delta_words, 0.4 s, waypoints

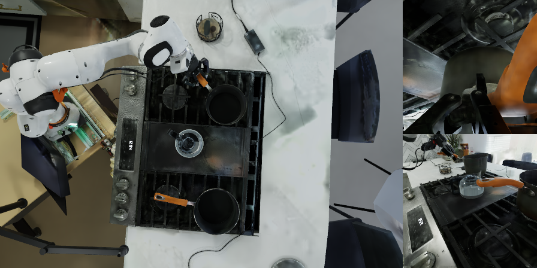R 7 1278 268, 43 79 -44, 72 0 70, 26. Camera 1469, 0 100 4, 100 0 0

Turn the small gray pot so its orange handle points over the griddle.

R left 4 up 5 near 2 tipnear 1 cw 1 tipright 1 close 26
